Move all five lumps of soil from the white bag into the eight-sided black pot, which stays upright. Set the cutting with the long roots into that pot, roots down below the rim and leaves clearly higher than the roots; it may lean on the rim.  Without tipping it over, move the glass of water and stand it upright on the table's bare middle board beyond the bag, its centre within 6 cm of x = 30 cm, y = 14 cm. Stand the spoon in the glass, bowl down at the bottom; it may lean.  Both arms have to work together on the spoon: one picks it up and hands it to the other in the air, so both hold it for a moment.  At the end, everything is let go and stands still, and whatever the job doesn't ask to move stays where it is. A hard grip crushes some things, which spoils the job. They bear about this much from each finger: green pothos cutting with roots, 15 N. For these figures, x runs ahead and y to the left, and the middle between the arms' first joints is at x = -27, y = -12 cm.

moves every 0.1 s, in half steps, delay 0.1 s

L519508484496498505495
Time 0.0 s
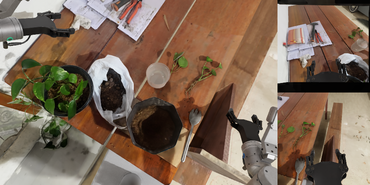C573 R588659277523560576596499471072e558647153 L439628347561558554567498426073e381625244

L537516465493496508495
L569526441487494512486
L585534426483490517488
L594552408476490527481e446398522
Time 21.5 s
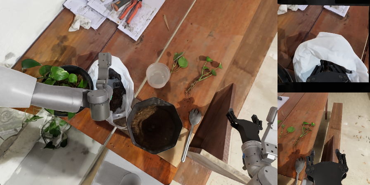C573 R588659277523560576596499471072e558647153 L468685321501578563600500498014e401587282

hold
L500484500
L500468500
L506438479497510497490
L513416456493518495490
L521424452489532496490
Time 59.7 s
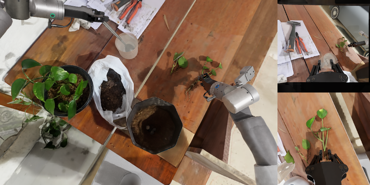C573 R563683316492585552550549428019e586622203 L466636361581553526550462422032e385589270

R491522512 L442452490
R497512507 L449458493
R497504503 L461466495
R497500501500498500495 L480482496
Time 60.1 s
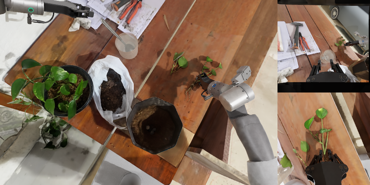C573 R562686317491585552549549428019e583625204 L456629359581553526550462422032e380586266

R497498501500498500495 L494492500
R497498501500500500492
R497498501500500500493
R497498501500500500494
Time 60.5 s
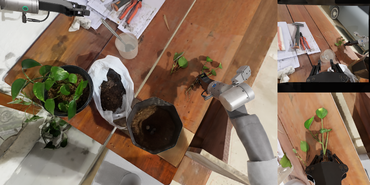C573 R562686318491585552549549428010e583625204 L455628359581552527550462422032e380586265

hold
hold
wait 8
R500480500
R500460500
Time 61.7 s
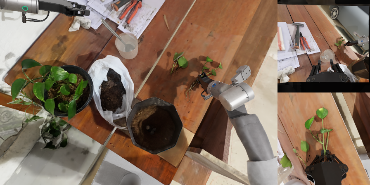C573 R561685317491585551549549428008e583624204 L455628359581552527550462422032e380586265

R496446499507488498500
R491446494513476499500
R482440486519460497500e522498466
R473430481524450494500e525496463
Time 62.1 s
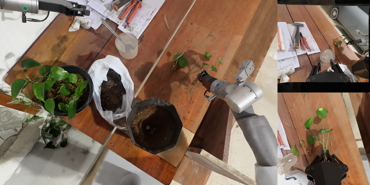C573 R558673316482581555562553442008e588622200 L455628359581552527550462422032e380586265

R462420472525450497500
R459416467524450494500
R450410463526448493500
R445404459527448496500
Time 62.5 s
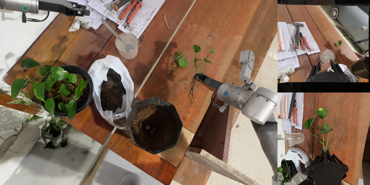C573 R547656310462571559579558481008e593619194 L455628359581552527550462422032e380586265

R439402452529448498500
R437402452529448498500
R430408449528448500500
R424412448530448501500
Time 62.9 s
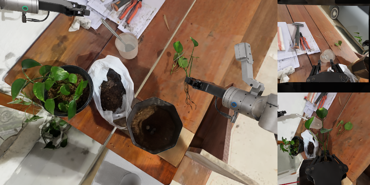C573 R533636299439559553578558525008e597614191 L455628359581552527550462422032e380586265

R417428443526448504500e517466507
R414438440522446504500e518456516
R414460434518444503500
R408472429515444506500
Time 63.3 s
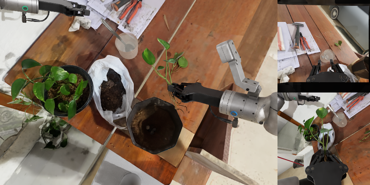C573 R514623286419549533558552563008e599609194 L455628359581552527550462422032e380586265

R405490424508444507500
R409500425503446508500e491470550
R432504443500460506500e490474541
R455508461499472504500
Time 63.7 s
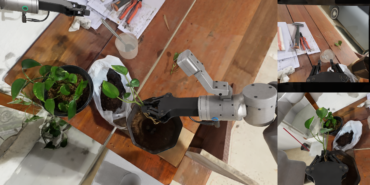C573 R496621271410543503527552581008e597605201 L455628359581552527550462422032e380586265

R479506483499486502500
R494504498
R503502503
R503502503
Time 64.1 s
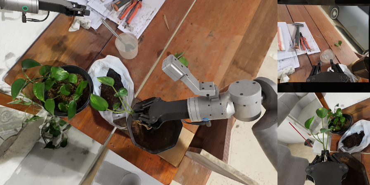C573 R493622269409542497522553582008e596604204 L455628359581552527550462422032e380586265

R503502503
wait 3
R502526501499502502500
R503552499
R503578497497504503500
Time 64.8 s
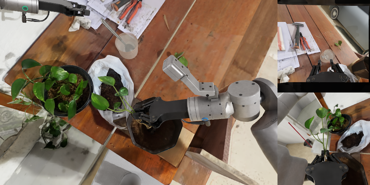C573 R493627269409541498522552582008e596606203 L455628359581552527550462422032e380586265

R503584497497504503500
R503582497
R501574498
R499556497
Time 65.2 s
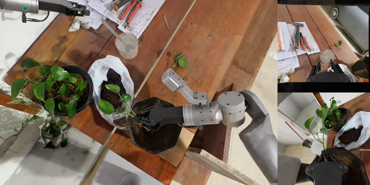C573 R494643270408540499523553582008e595611201 L455628359581552527550462422032e380586265

R499542497
R498532499
R499530497
R499518497498500499518
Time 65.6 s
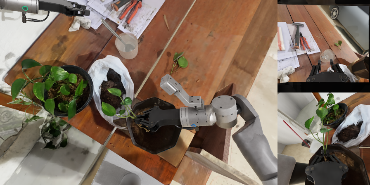C573 R494650269408540499523553582008e594613201 L455628359581552527550462422032e380586265

R501506498498500499518
R500500500500500500513
Re498508495
hold
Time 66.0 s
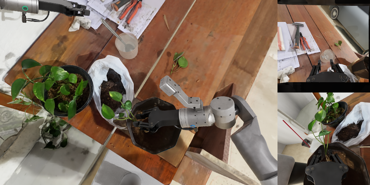C573 R494651269409541499523553582025e593614201 L455628359581552527550462422032e380586265

hold
hold
hold
hold
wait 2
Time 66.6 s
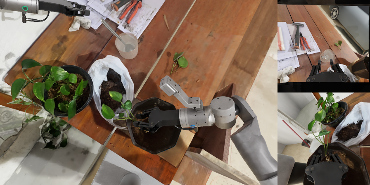C573 R494651269408540499523554581026e593614200 L455628359581552527550462422032e380586265

R517490500
R535480499
R546474503
R549472502
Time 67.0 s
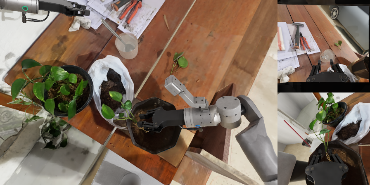C573 R499648269408540499522554581026e595612199 L455628359581552527550462422032e380586265

R557466503
R566464502
R579458506
R588454507
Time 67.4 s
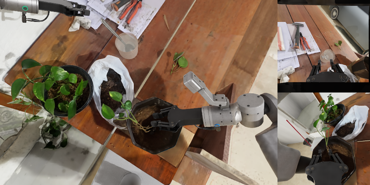C573 R511640268408540498521554581026e599606195 L455628359581552527550462422032e380586265

R574460508
R560470506
R531484504
R513494505
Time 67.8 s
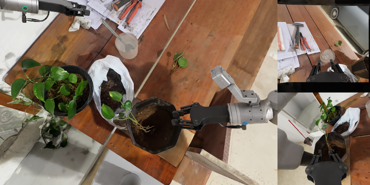C573 R523634269408540499523554581026e602602193 L455628359581552527550462422032e380586265

hold
hold
hold
hold
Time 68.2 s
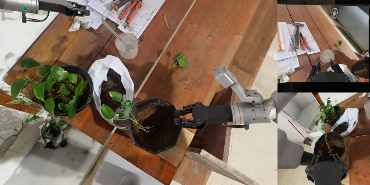C573 R523634269408540499523554581026e602601193 L455628359581552527550462422032e380586265

hold
hold
hold
hold
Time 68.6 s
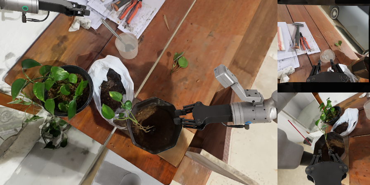C573 R523634269408540499523554581026e602601193 L455628359581552527550462422032e380586265

hold
hold
hold
hold
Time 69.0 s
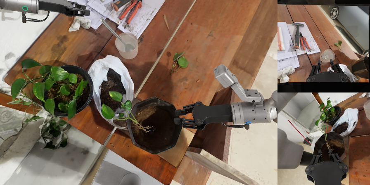C573 R523634269408540499523554581026e602601193 L455628359581552527550462422032e380586265

done
